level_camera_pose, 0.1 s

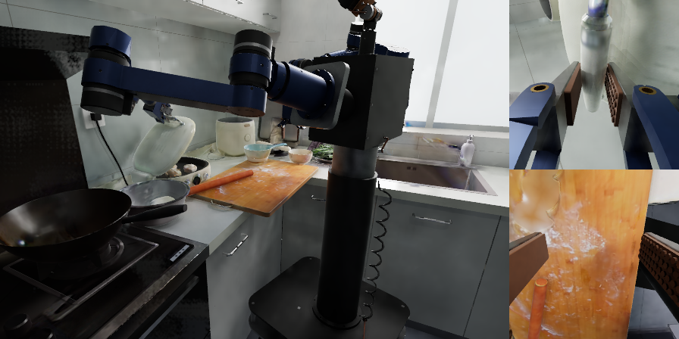R 174 302 1350, 0 100 1, 86 0 -51, 71. L -377 181 1235, 3 47 88, -29 85 -44, 20. Camera 490, 0 32 95, 100 0 0
R544576587500600501586500449071 L406545559503547588471585456020

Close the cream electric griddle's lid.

R544576587500600501586500449072 L407547561502551586468582452016
